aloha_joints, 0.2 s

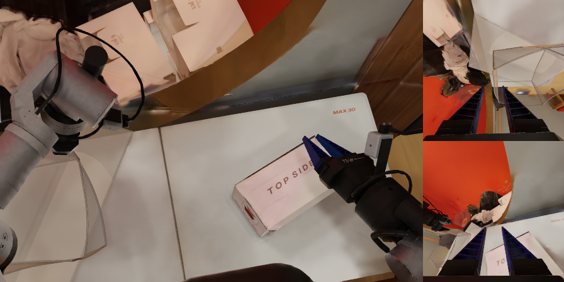R joints 24 -53 -6 -137 -48 21 -53, 384 -249 280, 88 36 -31, 13 -82 -55, 37. L joints -85 43 -69 -65 67 93 143, 502 251 221, 9 31 -95, -99 10 -6, 44. Camera 130 -2 1168, 31 -6 -95, -18 -98 0
[-1.477, 0.752, -1.211, -1.128, 1.173, 1.621, 2.495, 0.43, 0.427, -0.924, -0.097, -2.390, -0.843, 0.372, -0.921, 0.36]

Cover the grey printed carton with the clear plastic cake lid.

[-1.527, 0.750, -1.304, -1.092, 1.228, 1.587, 2.497, 0.43, 0.430, -0.893, -0.109, -2.415, -0.839, 0.410, -0.890, 0.35]
